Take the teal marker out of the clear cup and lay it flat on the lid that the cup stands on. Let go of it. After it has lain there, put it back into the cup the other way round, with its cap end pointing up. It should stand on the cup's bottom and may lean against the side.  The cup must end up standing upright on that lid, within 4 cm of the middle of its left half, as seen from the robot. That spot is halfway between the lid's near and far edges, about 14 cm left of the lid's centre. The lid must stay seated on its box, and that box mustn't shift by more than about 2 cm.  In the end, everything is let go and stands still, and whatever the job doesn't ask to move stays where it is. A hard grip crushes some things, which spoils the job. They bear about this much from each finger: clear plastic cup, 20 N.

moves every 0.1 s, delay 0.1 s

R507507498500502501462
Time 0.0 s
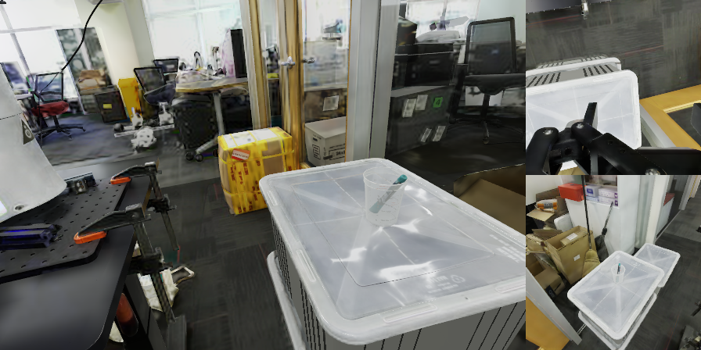C524 R460448399500598521492479597088e349395343

R514515496500505503462
R530531490501511506465
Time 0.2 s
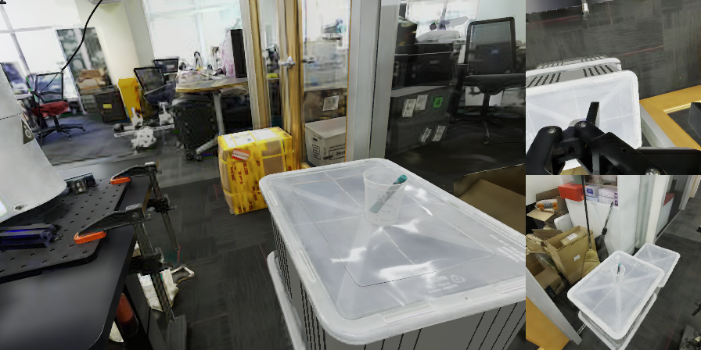C524 R460449399499598521492479598080e349395343

R545545486502516509475
R558558481503520512485
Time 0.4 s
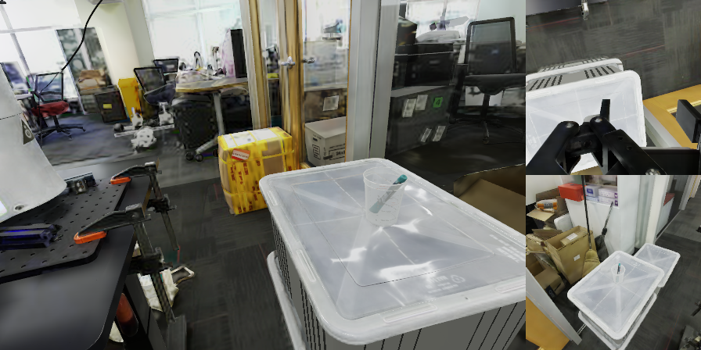C524 R464453398498598521498479598061e352393345

R565566481504522514494
R569570482505524515500
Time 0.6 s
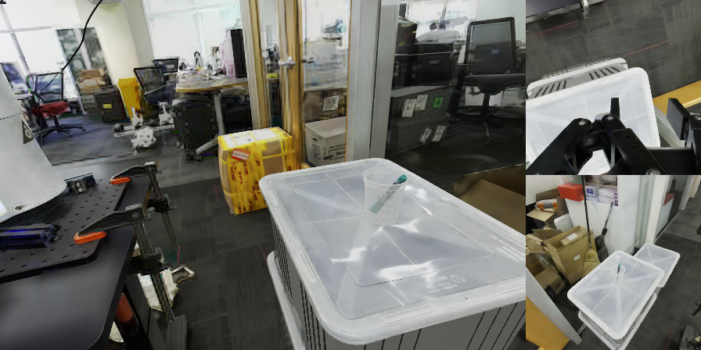C524 R469458395496598522505478598050e356391346

R571570482506524515500
R573568483507525515500
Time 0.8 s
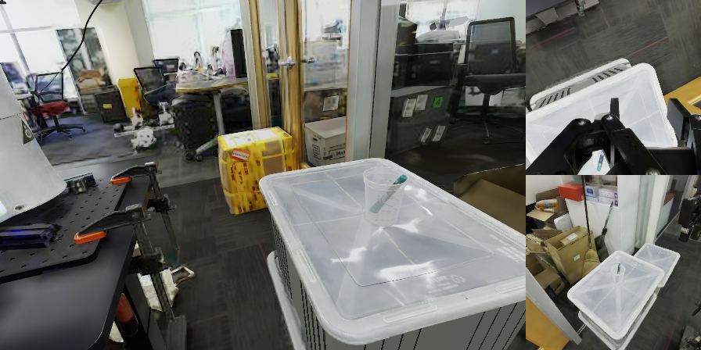C524 R480472391491596526521477595051e370386350

R576565483507525514500
R578565483508525514500
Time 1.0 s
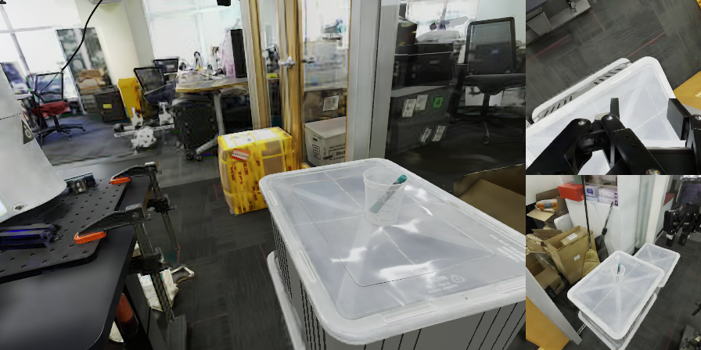C524 R489483388488594530534475591051e383385353

R579566483508524513500
R580567482509524513500
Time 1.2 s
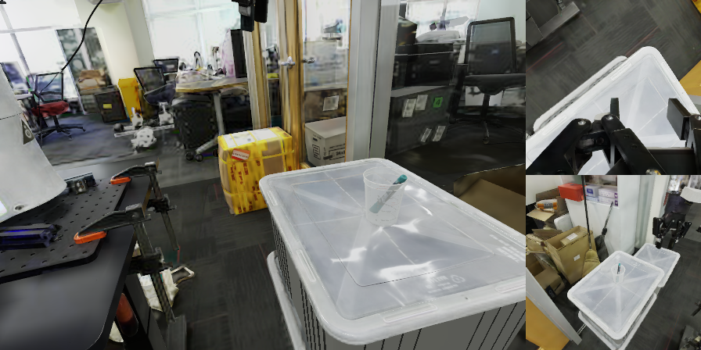C524 R498493385486592536546474585051e397385355

R580568481509524512500
R581569481510524511500
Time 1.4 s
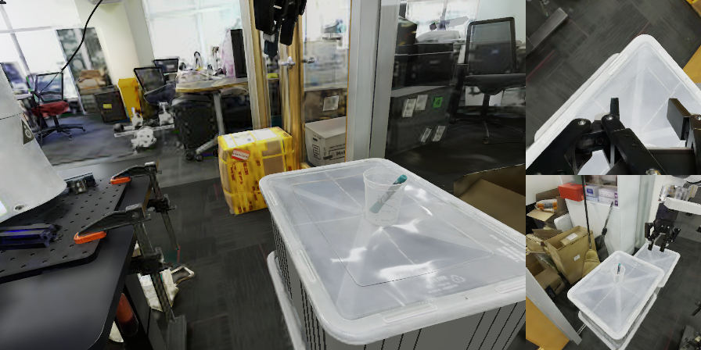C524 R508503383485589542558474577051e411388357

R581570480511523510500
R582570480511523509500
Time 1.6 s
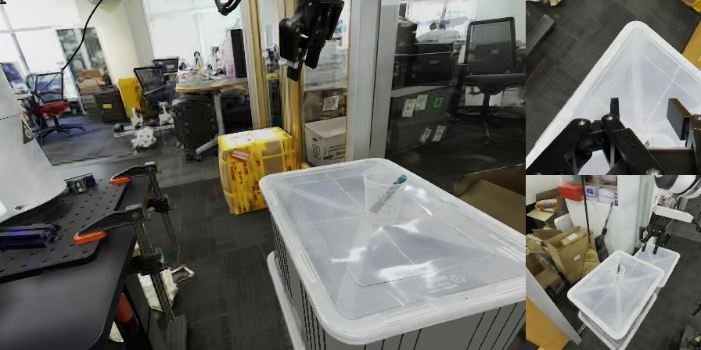C524 R518513380485586548569474568051e425394358

R582570480512523509500
R581569481513523508500
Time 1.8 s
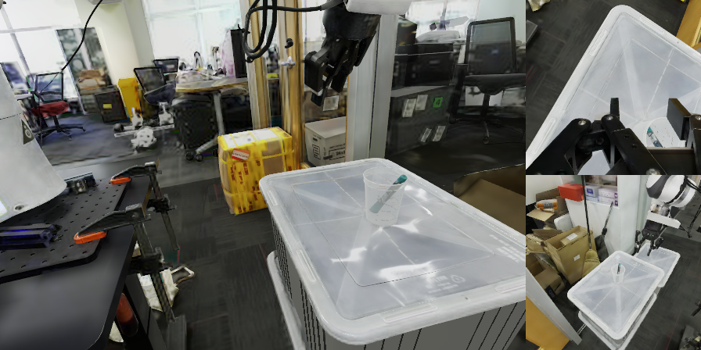C524 R528524376488583554578474557051e437402357

R580568483514523508500
R576562485514521507500
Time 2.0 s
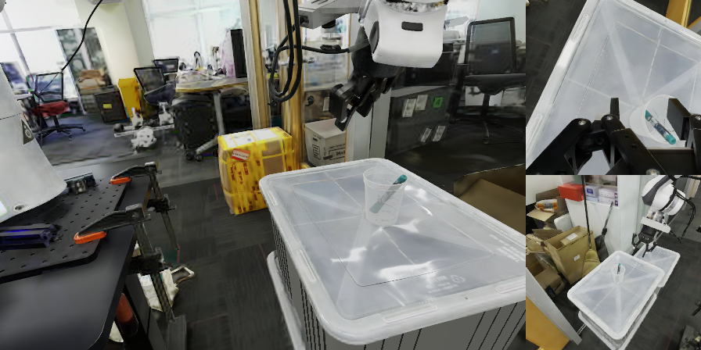C524 R538535372492580560585474546051e448412355

R572558487514520506500
R563547490513517505500
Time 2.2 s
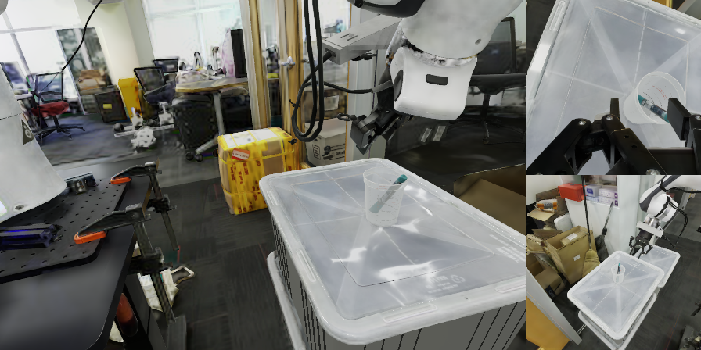C524 R547545369497576565590474535051e456423351

R556539492512515504500
R545526495510511502500
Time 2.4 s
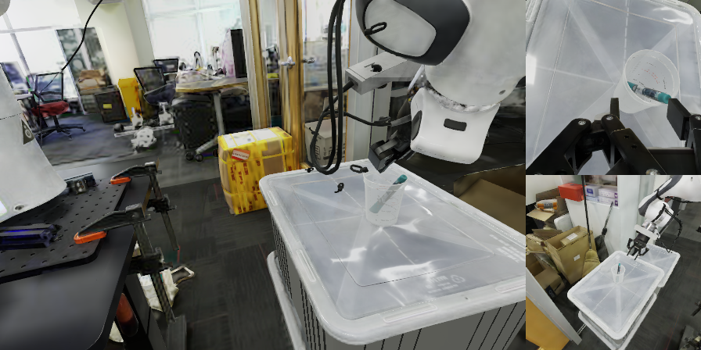C524 R555553367501573569593475526051e461433348

R536516497508508501500
R526506499506505501500
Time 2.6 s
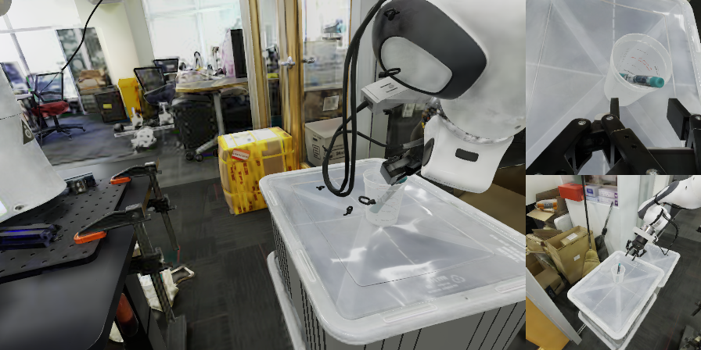C524 R560558366504570571595475520051e464441346

R519498501504503501500
R514494502504502501500
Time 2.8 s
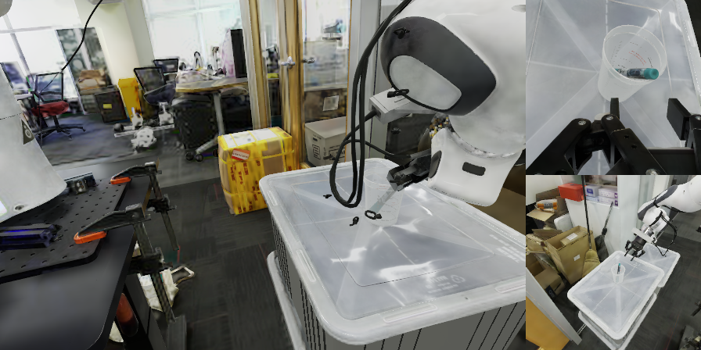C524 R562560366505569572595475518051e465445345

R510493502503502500500
R508494501503502500500
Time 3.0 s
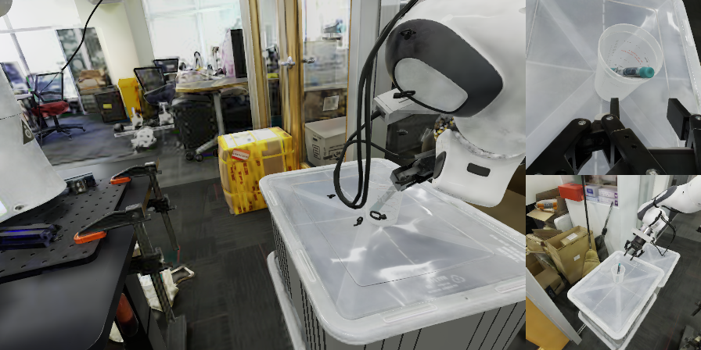C524 R563560366505569572595475517051e465446345

R506495501503502501500
R505496501503501501500
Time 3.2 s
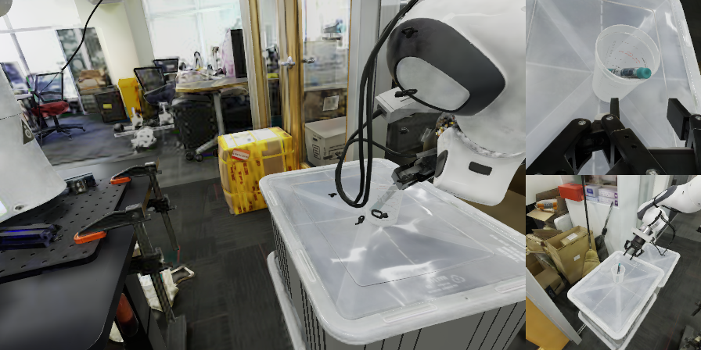C524 R564560366505569573595475517051e465446345

R504497500
R502499500
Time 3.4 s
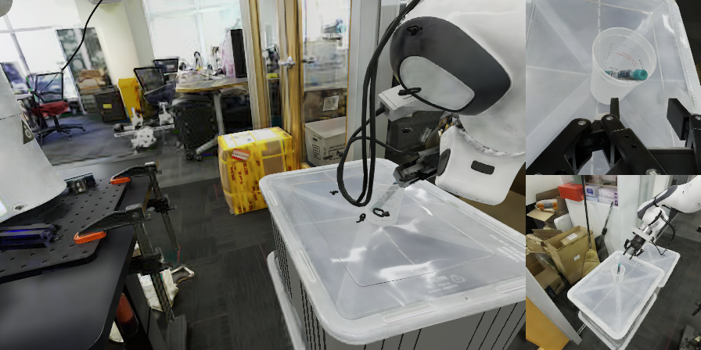C524 R565559366505567574596475516051e465447344

hold
hold
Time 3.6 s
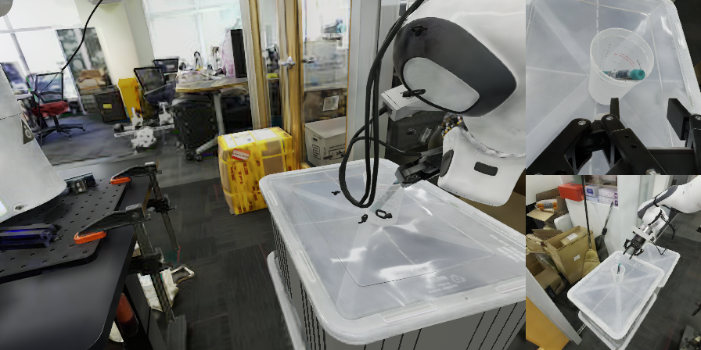C524 R565559366506567574596475515051e465447343

hold
hold
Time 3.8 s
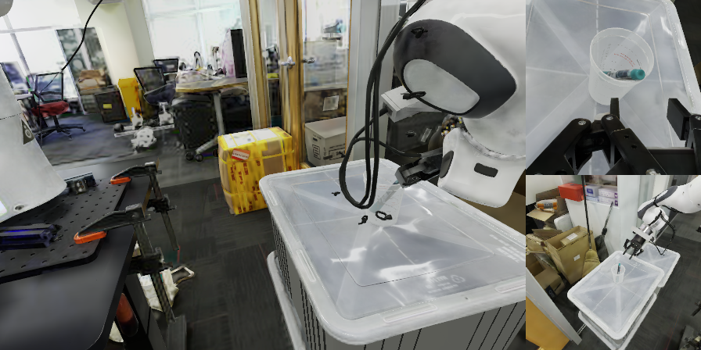C524 R565559366506567574596475515051e466448343

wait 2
R499511501
R499522503499501500500
R499543506
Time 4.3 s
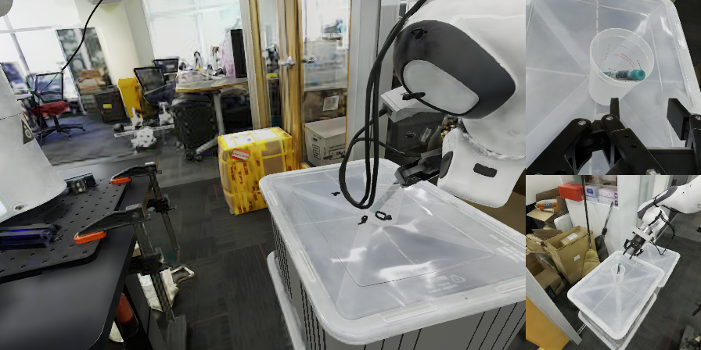C524 R565560366505566575596475515051e466448343

R500560508499502499500
R502570509499502498500
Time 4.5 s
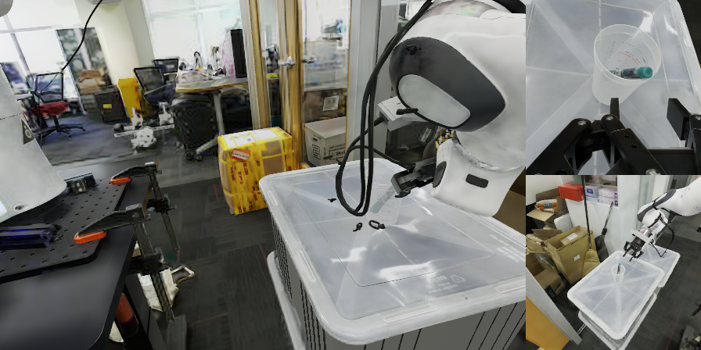C524 R564564367505566575596476514051e466451344

R503574510499502497500
R504561516498501497500
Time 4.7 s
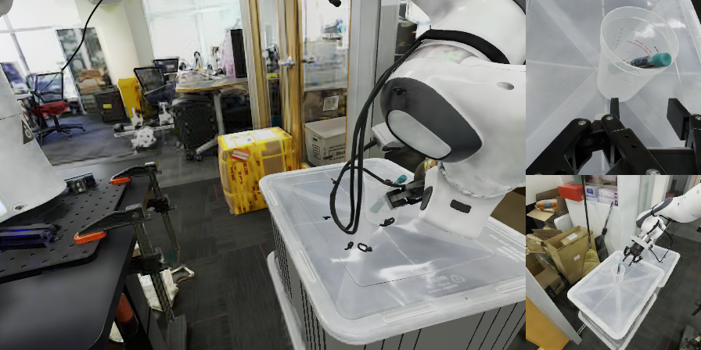C524 R563574369505566575597477513051e467458344

R504548523498501496500
R505529527498500496500
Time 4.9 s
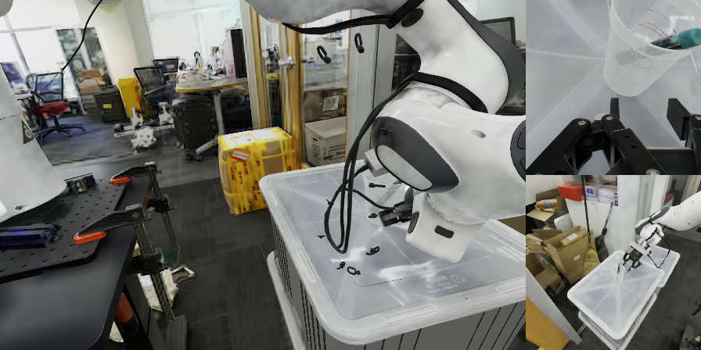C524 R562584372506566575597478512051e468464344

R504517528498499496500
R502508528497499496500
